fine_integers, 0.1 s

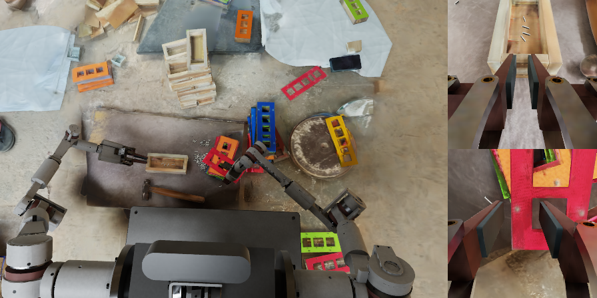R 427 -44 63, 12 18 -98, 85 -53 0, 37. L 490 341 46, -1 -80 -59, -100 1 0, 12. Camera 36 -44 1443, 35 2 -94, 4 -100 -1
42695,-4393,6297,-26470,-14666,-2902,3651,48957,34125,4578,16466,-16709,8313,1219

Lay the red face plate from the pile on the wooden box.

42568,-4234,6397,-26238,-14567,-3362,3804,48951,34121,4584,16461,-16708,8313,1266
